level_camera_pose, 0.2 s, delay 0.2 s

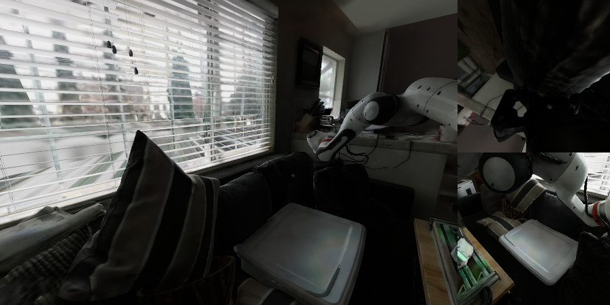R 698 412 1186, 58 78 23, -71 35 61, 87. Camera 858, 0 22 98, 100 2 0
R674603546558578523429535561087

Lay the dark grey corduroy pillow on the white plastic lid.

R675604550559578520429538560083
